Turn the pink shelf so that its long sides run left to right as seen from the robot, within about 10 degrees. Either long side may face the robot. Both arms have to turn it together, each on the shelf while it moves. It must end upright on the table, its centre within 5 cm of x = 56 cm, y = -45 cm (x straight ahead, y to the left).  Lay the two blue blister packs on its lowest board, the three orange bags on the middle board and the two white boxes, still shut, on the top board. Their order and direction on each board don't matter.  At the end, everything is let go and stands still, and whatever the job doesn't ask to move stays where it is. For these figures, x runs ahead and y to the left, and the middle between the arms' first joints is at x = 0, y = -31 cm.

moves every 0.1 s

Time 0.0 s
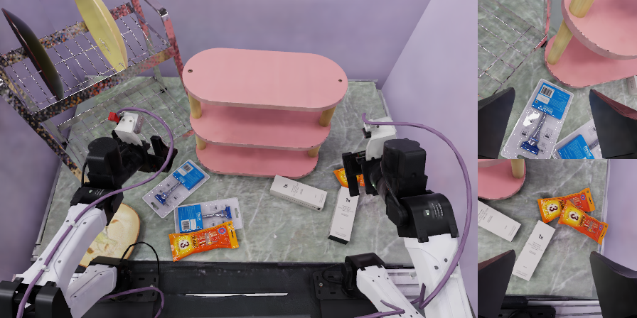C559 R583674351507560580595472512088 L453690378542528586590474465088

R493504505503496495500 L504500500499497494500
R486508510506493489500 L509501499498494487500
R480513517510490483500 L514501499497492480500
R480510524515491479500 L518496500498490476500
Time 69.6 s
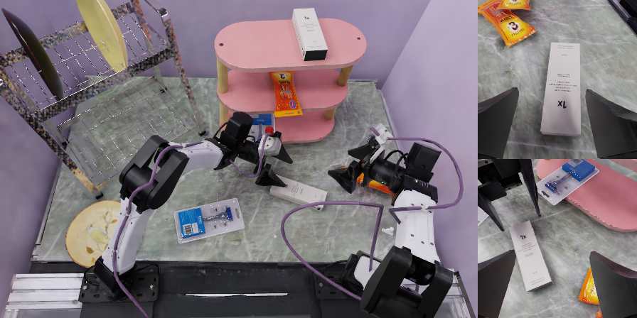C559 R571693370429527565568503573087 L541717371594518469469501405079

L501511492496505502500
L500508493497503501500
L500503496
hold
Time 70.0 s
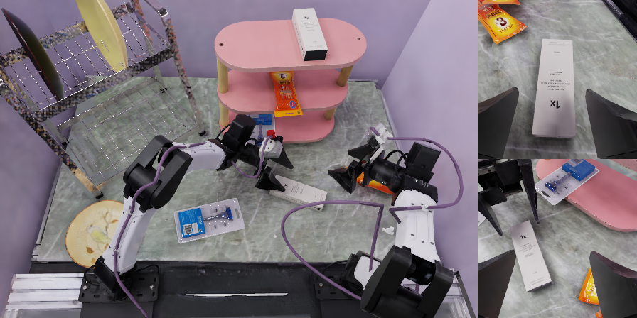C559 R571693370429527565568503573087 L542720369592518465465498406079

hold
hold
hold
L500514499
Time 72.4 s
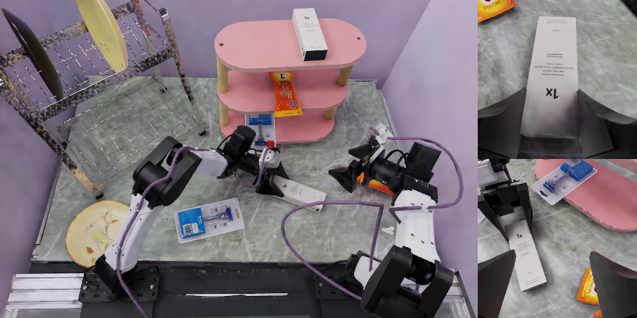C559 R572693370430528566569502572087 L541730367591519464465493407055

L501449503503499498490
L504457505506500495490
L505464506506500495490
L505465507506500495490
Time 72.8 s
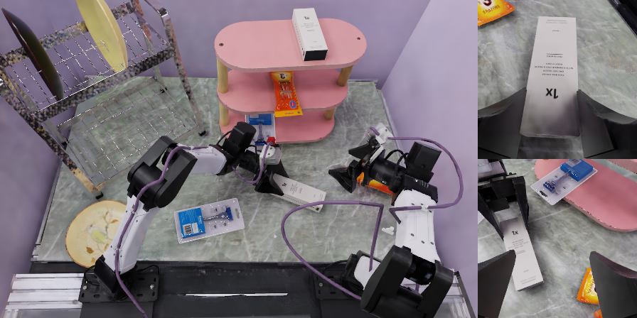C559 R572693370430528566569502572087 L540727366591520464465490407055

L505465507507500494490
L506465507507500494490
L506467507507500494490
L505476506506500495490
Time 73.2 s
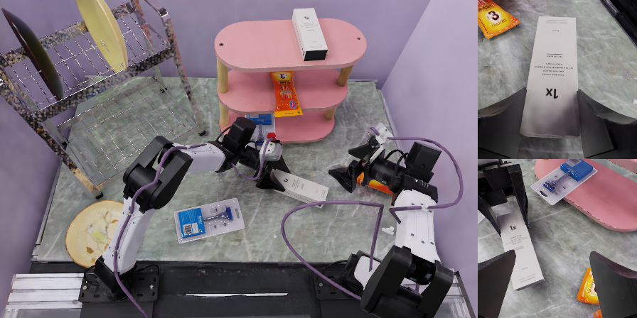C559 R572693370430528566569502572087 L541720367592519465465496406055

L504489504503500497490
L501501502
L500507500
L500507500
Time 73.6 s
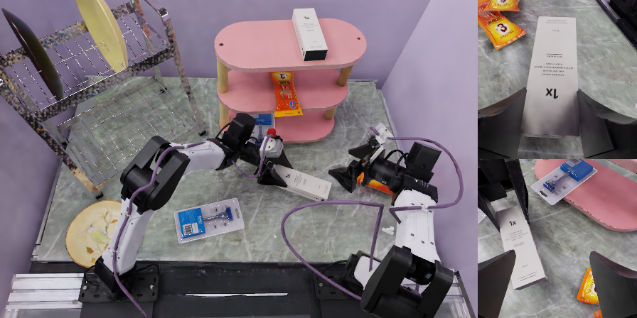C559 R572693370430528566569502572087 L542717368592518465465499406055

L500507500
L500507500
L500508500
L499508499
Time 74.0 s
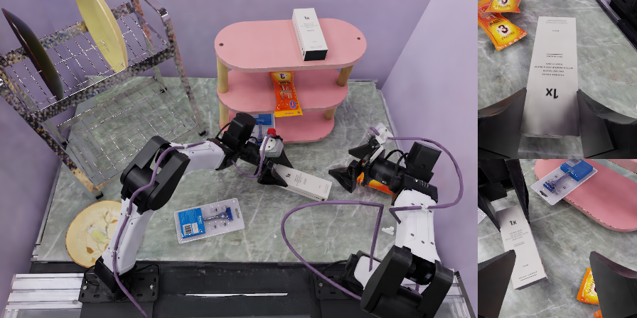C559 R572693370430528566569502572087 L542716368592517466465499406055

L499508499
L499508499
L499507499
L499505499
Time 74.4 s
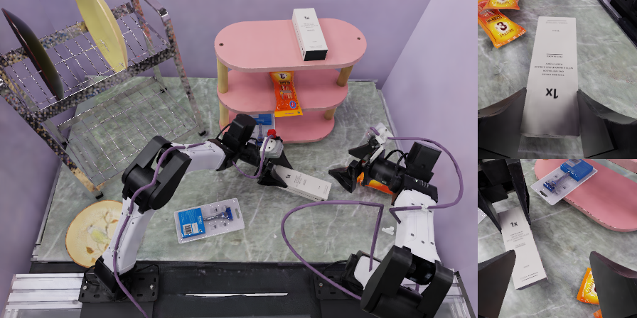C559 R572693370430528566569502572087 L542718368592517466465498406055

L499502499
hold
hold
L490490505500493501490
L480480511500486501490
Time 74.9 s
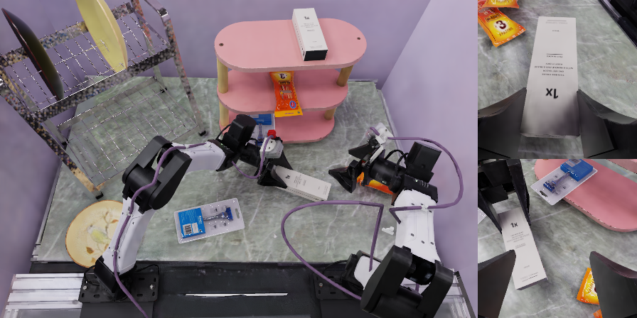C559 R572693370430528566569502572087 L541719368592518466466496406055

L468473512501480501490
L461460514503478500490
L463451518506478498490
L465448516507479496490
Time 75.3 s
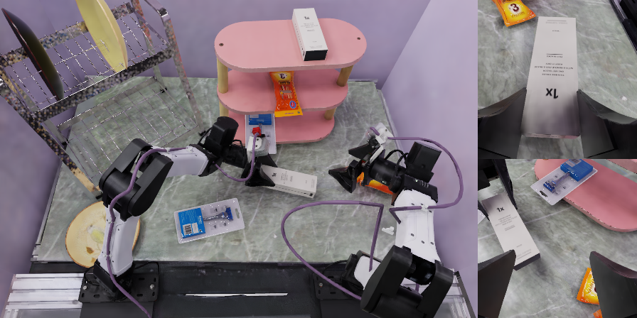C559 R572693370430528566569502572087 L531713369596521483484494402055

L466453509506480497490
L465459503504480498490
L473467504503484498490
L476462504504484497490
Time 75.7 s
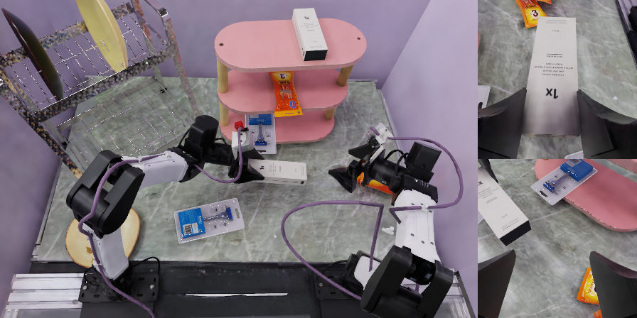C559 R572693370430528566569502572087 L522703369598520497498496400055

L478459504504484496490
L474456500503482496490
L479460501503485497490
R489504497500496500483 L480458502503485496490
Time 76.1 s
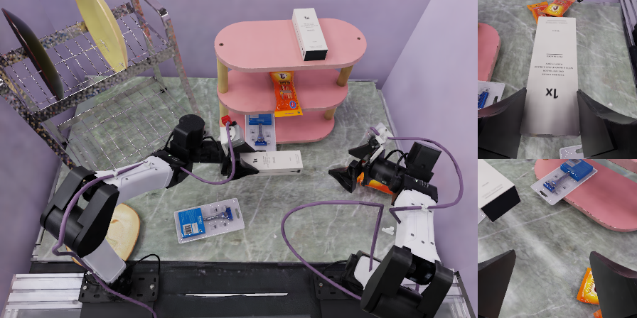C559 R572693370430528566569502572085 L517691368598516509509499400055

R479508494500492500483 L481460502501484497490
R470512491499489500487 L479462501499482498490
R474512492499490500500 L482469501499485498490
R472517490499490499500 L484465503500484497490
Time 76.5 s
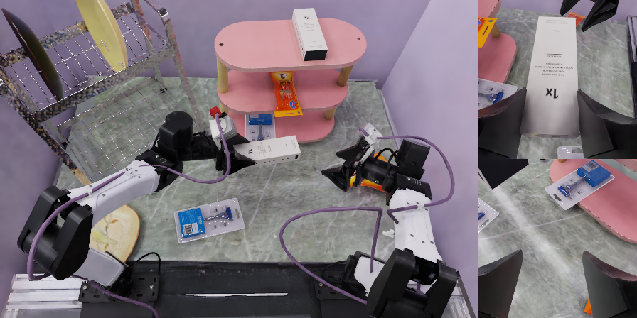C559 R565694369424527559561501579070 L513679367597512520520500402055

R470520489499489499500 L485465505499483498490
R463524487498486499500 L485460506499481498490
R472520489498489499500 L487462506501483497490
R473520490499490499500 L491451509503483496490
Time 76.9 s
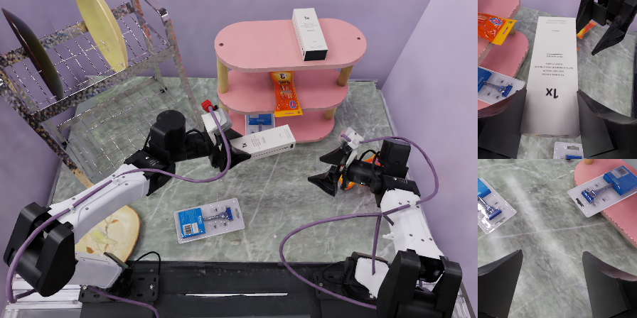C559 R555697366416528547550502587070 L509672367594512532533497406055

R471522490499489498500 L492445512504481495490
R463525487499486498500 L491440515504479496490
R472521490498490499500 L491450513505482496490
R473521491499490498500 L489451516505480496490
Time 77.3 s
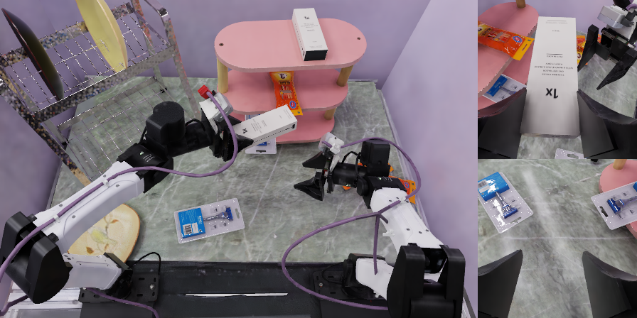C559 R544701363411529535537502593070 L509660370589510544544498410055

R471521491499489498500 L488453520504479497490
R466523489499487498500 L489452522503477497490
R461525486499485498500 L489450527504476497490
R462524487500486498500 L489456532503475497490
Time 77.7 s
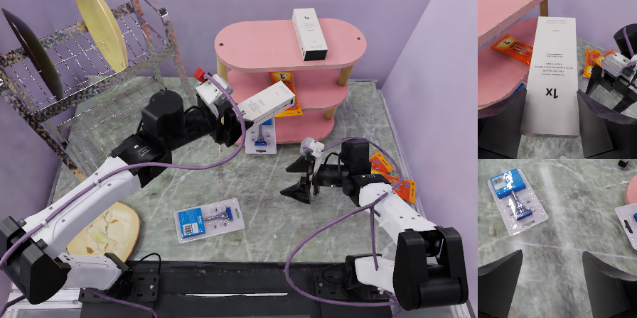C559 R533705360407531520522503598070 L508647374581507558558499419055

R463522488501486498500 L490467534501475499490
R462522487501486498500 L489474538500474500490
R462521488501486498500 L488476538500474500490
R462517490502486498500 L488475538501475500490
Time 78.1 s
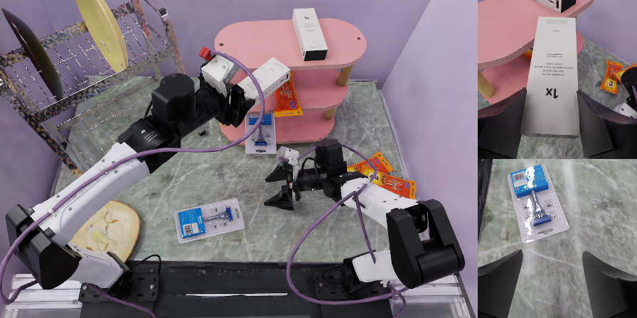C559 R521713355406533502505506600070 L508642384569509572572499431055

R460514492503486499500 L487476538501475500490
R459510495505486499500 L486477537502476500490
R458509496506486500500 L487479535501477499490
R458511494505485500500 L487483533501479499490
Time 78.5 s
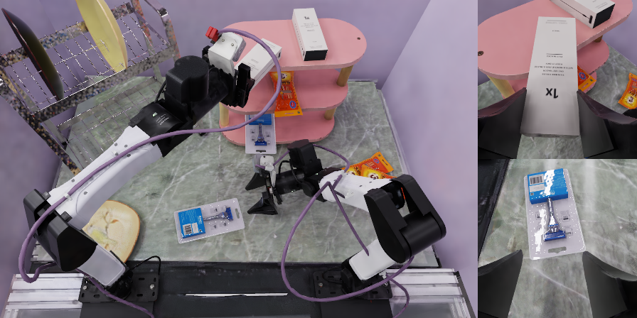C559 R510717352407535488490507599070 L507639394556511582582501443055

R458512494506484500500 L487484532501480499490
R461511494506485500500 L487485529501482499490
R474507496506490501500 L487486531501482499490
R488503497504495501500 L486487534501481499490
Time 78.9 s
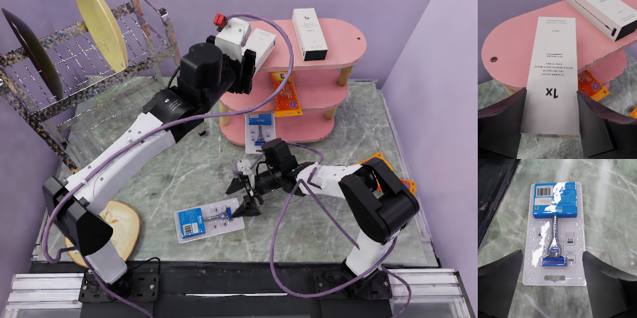C559 R497721349410536475475505597070 L507638403544514589589501455055

R498501499503498501500 L487487535502483499490
R499500500503499501500 L489490534502485499490
R499500500503499501500 L491492533502489499490
R499500500503499501500 L491491532503491498490
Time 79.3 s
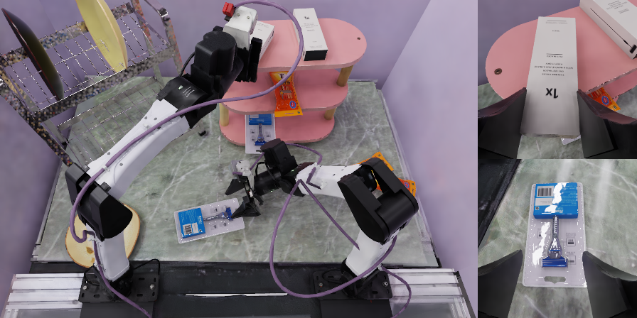C559 R497721349410536474474505597070 L509640413537516592593502463055

L491488523503492498490
L492489519503494498490
L494489516504495497490
L494488517505495497490
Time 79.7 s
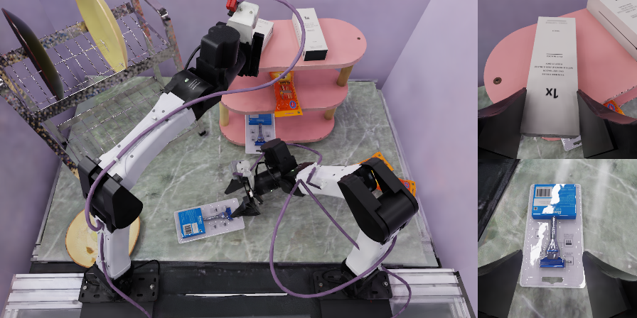C559 R496721350410536475474502596070 L509642417535517592593502464055

L493488516505495497490
R501501498 L494488514505495497490
R501502499 L494491512505496497490
R501502499 L494493512504496497490
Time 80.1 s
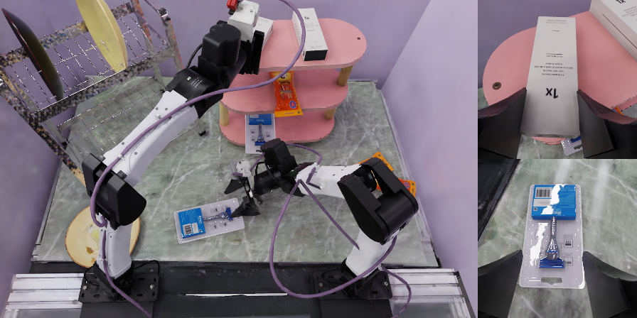C559 R496721350410536475473502596070 L509642420534517592594502465055

R501502499 L494494512504496498490
R501502499 L495496512504496498490
R501502499 L495498512504496498490
R501501499 L495498511503496499490
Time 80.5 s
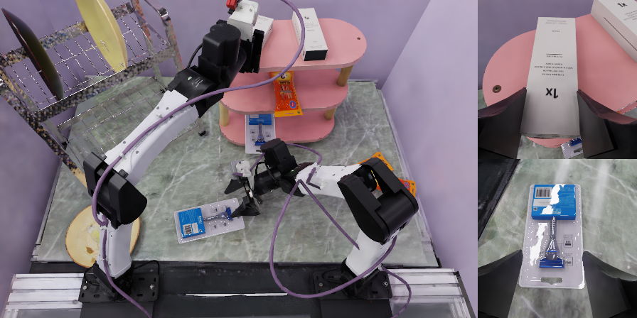C559 R496721350410536475473502596070 L510642421534515593594501466055

R501501499 L494498510503496499490
R501501499 L494498509503496499490
R501501499 L494498508503496499490
R501501499 L494498508502496499490
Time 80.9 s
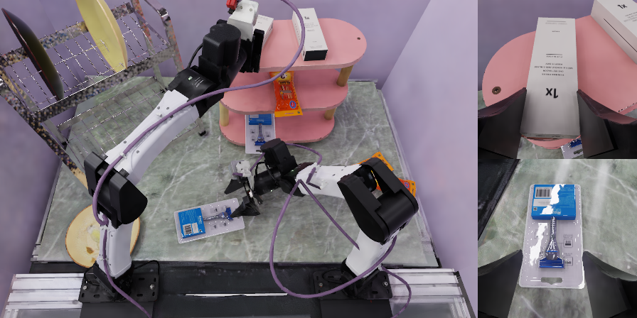C559 R496721350410536475473502596070 L510642422534515593594501466055

R501501499 L494498508502496499490
R501501499 L494498507502497499490
R501501499 L494499505502497500490
R501501499 L495499503
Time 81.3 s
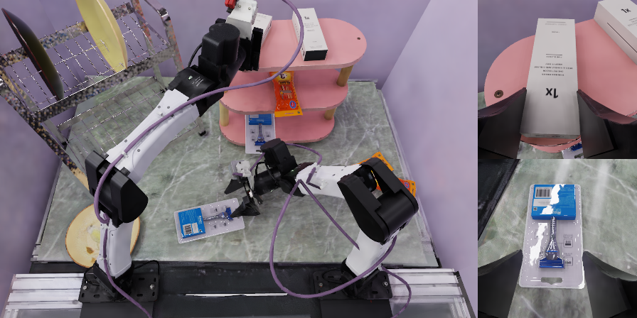C559 R496721350410536475473502596070 L509642423533513594594500467055

R501501499 L497499501
hold
hold
hold
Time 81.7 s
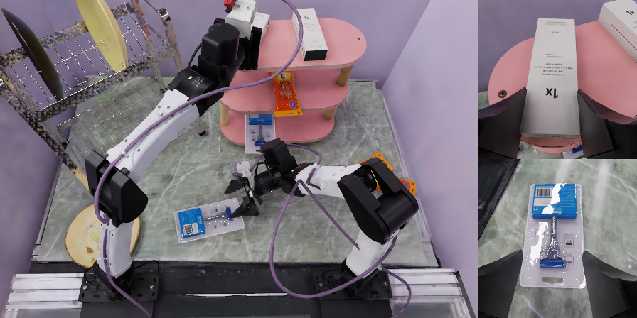C559 R496721350410536474473502596070 L508642424531513594595500469055

hold
L501499498
hold
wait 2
R501515500 L499499499500500500525
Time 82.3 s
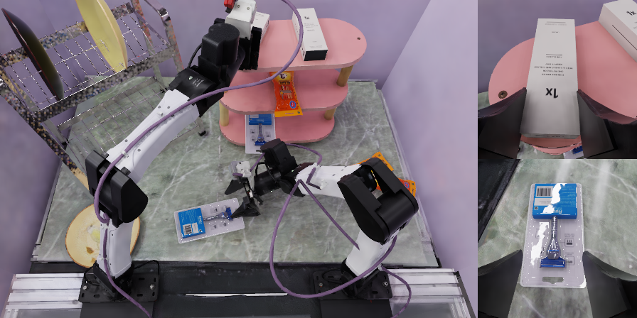C559 R497721349410536474473503596070 L508642424531513594595501469055

R502530500 L499499499500500500525
R501537500 L499498499500500500524
R499536503
R496522506504500503500 L499497498
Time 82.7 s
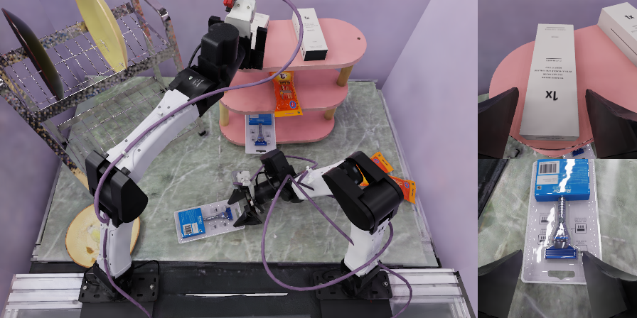C559 R498733347412538473474508596070 L508641424531511594595500469079

R494513509506500504500 L499492498
R495509508505500504500 L494487485
R496510507504500503500 L490484472
R498509504503500502500 L490491472
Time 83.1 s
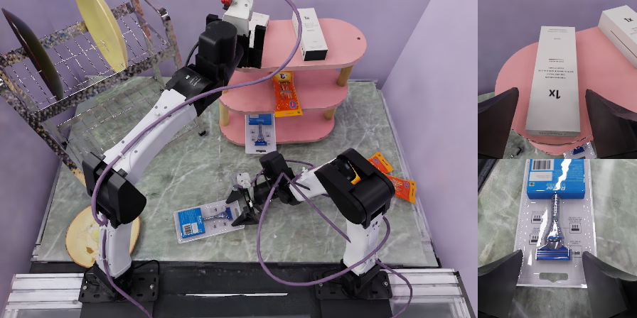C559 R497735349410536474473503596070 L506639422530512595595501470079

R500509502 L485492462497502501500
R502509501 L484491457498505500500
R502509500 L483498456497506501500
R502508500498501498460 L479504463495513501500
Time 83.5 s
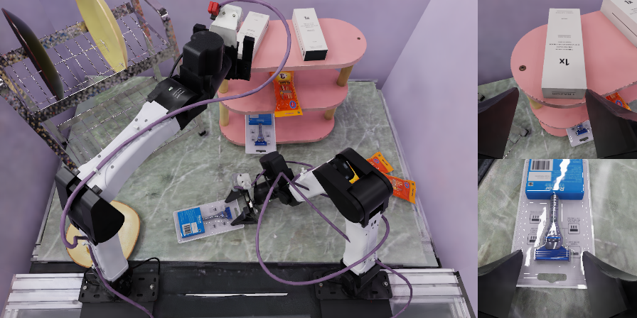C559 R496735349410535474472500596065 L500638411531514594595501468079

R502508500498501498460 L477508471494520501500
R503508500498501498460 L473520477492525503500
R503507500498501497460 L469527480491527504500
R503507500498501497460 L480526480492524504500
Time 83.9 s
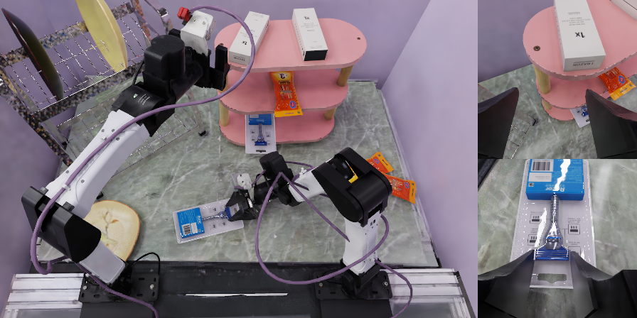C559 R496735349410534473472500596042 L488641406545518588589501454079

R502507499498501497460 L487526474492527504500
R502506499498501497490 L487525471492529505500
R502506500499501497490 L490522473493525504500
R502492500499501497490 L495515479494518503500
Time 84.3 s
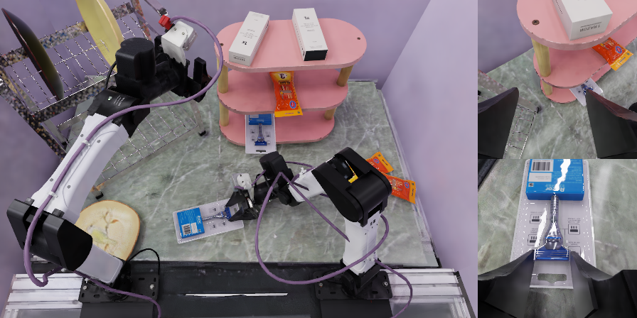C559 R496735349410534473472500596042 L480646403559524577579501439079

R502481500499502497490 L506509482495513501500
R502477500499501497490 L511507485496511501500
R501470501 L509507487496508500500
R499466503 L507506489496506500500
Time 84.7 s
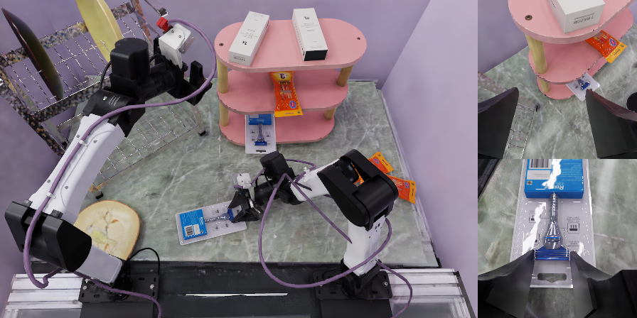C559 R498735347411538473474506596042 L481647401564525573575501434079

R495461505502500503490 L506506491496505500500
R493459507504500505490 L504505492497504500500
R491458508505499506490 L503503494498502500500
R489457510506499507490 L502501496
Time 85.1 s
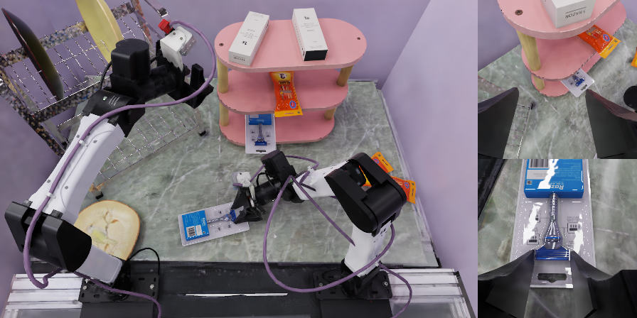C559 R500732346413541473475510596042 L482648399566527570573499432079

R488456511506498508490 L501500498
R488456511507498509490
R488456510507498509490
R488457509507498509490
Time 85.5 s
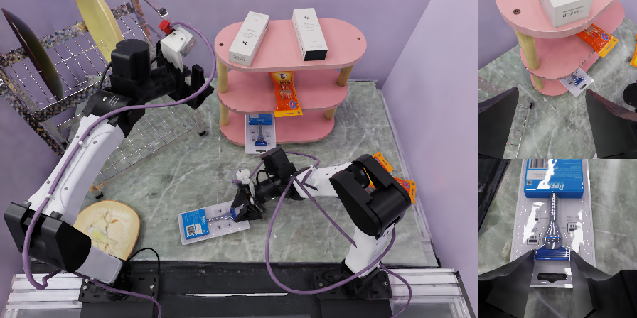C559 R500730346413542473476511596042 L482648398566527570573499431079

R488459510507498510490
R488461511507498510490
R488463510507498510490
R487464509508497510490
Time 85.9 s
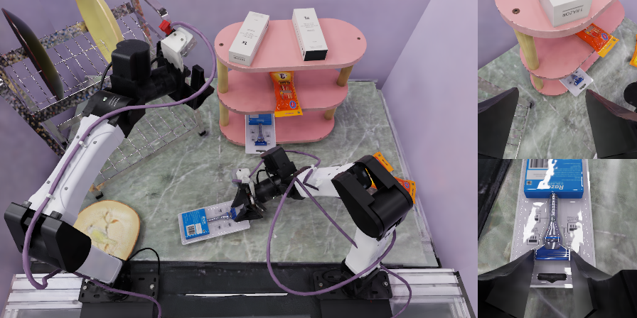C559 R500729346413542473476511596042 L482648398566527570573499431079

R487463510508497510490
R487463510508498510490
R488466509507498510490
R491476504505498508490
